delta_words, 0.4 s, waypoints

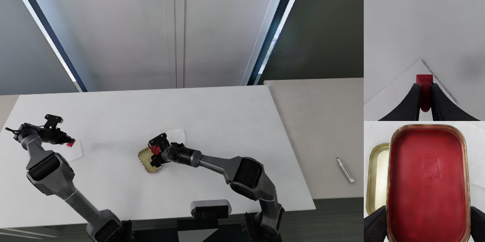R -80 861 394, -27 89 37, 83 1 56, 81. L -548 848 473, 12 91 40, 97 -2 -25, 11. Camera 949, 0 83 56, 100 0 0

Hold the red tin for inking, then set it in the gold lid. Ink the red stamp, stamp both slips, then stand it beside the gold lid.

R left 61 down 25 near 35 tipnear 7 tipleft 2 close 15 L left 40 down 29 near 30 cw 1 close 11
